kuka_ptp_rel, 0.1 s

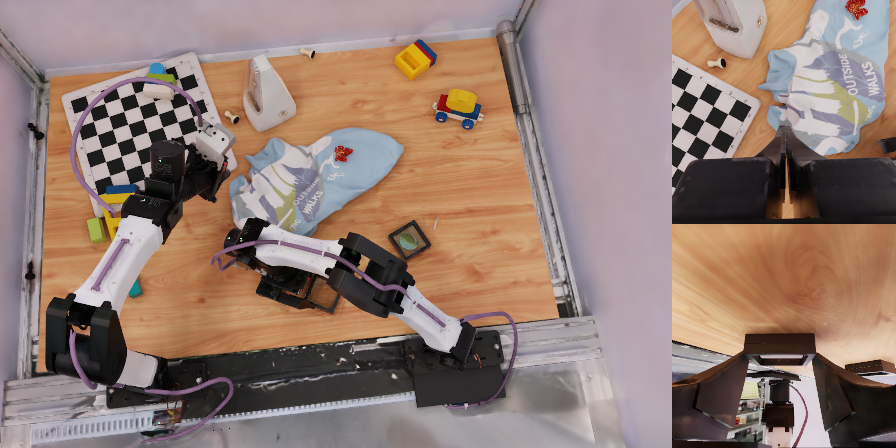R joints 60 130 97 -74 0 -1, 163 -32 25, -15 -27 -95, 88 -48 0, 69. L joints -19 90 63 -10 20 15, 392 120 159, 59 -57 -58, -70 -72 0, 0. Camera -99 -48 1274, 30 -3 -95, -11 -99 0

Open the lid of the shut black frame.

R: PTP_REL {A1 0.06, A2 -2.61, A3 -2.78, A4 1.28, A5 0.06, A6 0.09}
R: GRIP(58.1)
